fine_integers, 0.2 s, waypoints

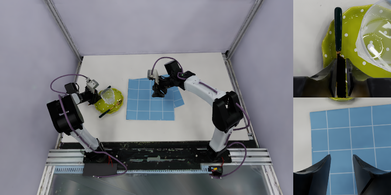R 334 11 155, 6 81 -58, 100 -8 -2, 43. L 378 366 43, 63 -56 -54, -66 -75 1, 16. Camera -162 26 955, 50 3 -87, 0 -100 -3
33423,1054,15510,-17296,-15794,-8744,4330,37762,36634,4303,23248,-8732,12728,1594

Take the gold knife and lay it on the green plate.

33352,1073,15521,-17301,-15897,-8695,4378,37762,36434,4503,23221,-8754,12746,3434
